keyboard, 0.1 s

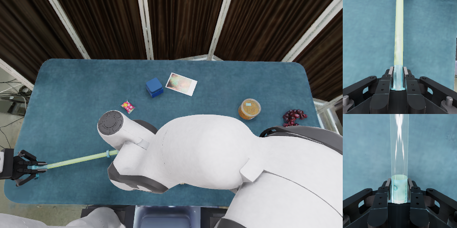R -151 804 157, 0 100 -1, 22 -1 -98, 25. L -507 803 79, 49 87 10, 22 -1 -98, 15. Camera 864, 1 93 36, 100 -1 0

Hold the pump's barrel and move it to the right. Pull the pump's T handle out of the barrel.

R> x25 L> x15
